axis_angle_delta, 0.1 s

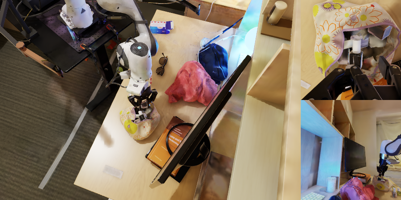R 724 -204 128, 18 -17 -97, 45 89 -7, 37. Camera 1074 -530 1138, -31 33 -89, 74 67 -1

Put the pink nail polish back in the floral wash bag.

position: -3.9 2.3 0.4; rotation: 0.40 0.43 -0.81 8.0; gripper: 3.8
